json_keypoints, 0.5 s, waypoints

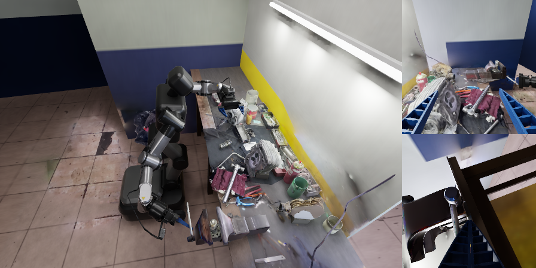R 40 -766 13, 82 -54 -21, -1 35 -94, 0. L 369 -260 312, 3 -100 0, -100 -3 -1, 100. Camera 36 -1163 1060, 10 71 -70, 99 -14 0
{"right": {"points": [-57.9, -702.2, 38.5, 40.4, -769.9, 22.7, 40.1, -763.0, 3.9]}, "left": {"points": [366.2, -139.6, 311.8, 309.5, -261.2, 311.1, 429.5, -257.9, 311.9]}}

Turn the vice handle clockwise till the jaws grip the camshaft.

{"right": {"points": [-57.2, -704.2, 65.7, 41.8, -771.1, 50.7, 41.6, -764.2, 31.9]}, "left": {"points": [366.1, -139.5, 311.9, 309.2, -261.1, 311.3, 429.8, -257.7, 312.1]}}
